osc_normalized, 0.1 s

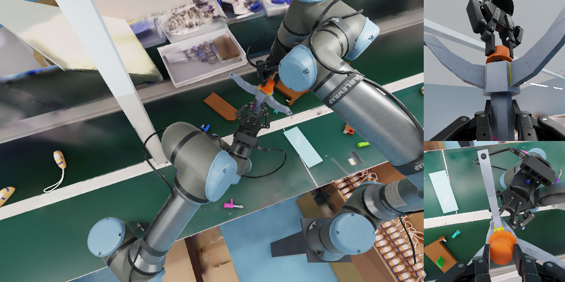R 441 -141 419, 4 12 -99, -21 97 11, 37. L 444 -129 321, 75 -38 54, -37 -92 -13, 32. Camera -80 39 1008, 46 1 -89, -1 -100 -2

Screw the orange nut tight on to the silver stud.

[-0.001, 0.000, -0.005, 0.001, 0.009, -0.027, 0.18, 0.000, 0.000, 0.000, 0.003, 0.001, -0.001, 1.00]
